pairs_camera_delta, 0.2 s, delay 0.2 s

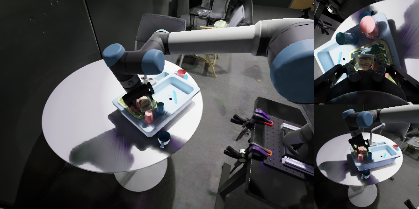R -62 -7 729, 28 55 79, -87 50 -4, 66. Camera 658, 0 -67 -74

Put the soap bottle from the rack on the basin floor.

position x=+4 y=+4 z=+9 rotation rx=+0.0 ry=-0.2 rz=+0.0 grip=-1
